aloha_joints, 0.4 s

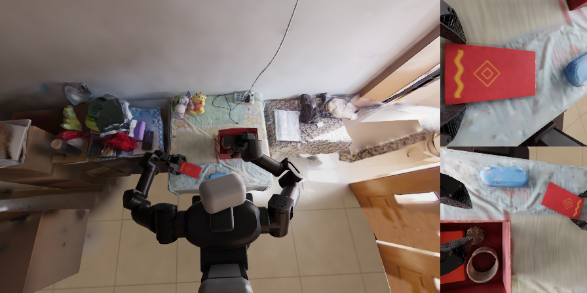R joints -42 -33 51 -118 31 64 94, 408 -80 169, -1 34 -94, 100 1 0, 46. L joints -19 49 -31 -75 -13 -20 -79, 353 274 -4, -19 -46 -87, -92 39 0, 92. Camera 55 -6 1349, 32 0 -95, -5 -100 -2
[-0.327, 0.847, -0.543, -1.312, -0.230, -0.343, -1.380, 0.99, -0.729, -0.583, 0.897, -2.061, 0.545, 1.112, 1.643, 0.50]

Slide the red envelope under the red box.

[-0.333, 0.838, -0.548, -1.293, -0.237, -0.352, -1.375, 1.00, -0.729, -0.583, 0.897, -2.061, 0.545, 1.112, 1.643, 0.48]
